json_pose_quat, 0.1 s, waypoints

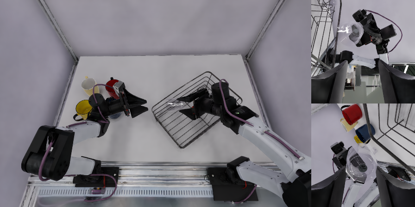R 257 -79 216, 54 63 -55, -57 -20 -79, 50. L 251 79 227, 34 -94 3, 4 4 100, 52. Camera -113 13 858, 50 3 -86, 1 -100 -3
{"right": {"position": [0.257, -0.079, 0.216], "rotation": [0.463, -0.770, 0.428, -0.095], "gripper": 0.050}, "left": {"position": [0.251, 0.079, 0.227], "rotation": [0.708, 0.684, 0.139, 0.108], "gripper": 0.052}}

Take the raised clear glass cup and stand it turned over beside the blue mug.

{"right": {"position": [0.256, -0.048, 0.256], "rotation": [0.566, -0.731, 0.368, -0.100], "gripper": 0.009}, "left": {"position": [0.250, 0.079, 0.229], "rotation": [0.711, 0.680, 0.140, 0.115]}}
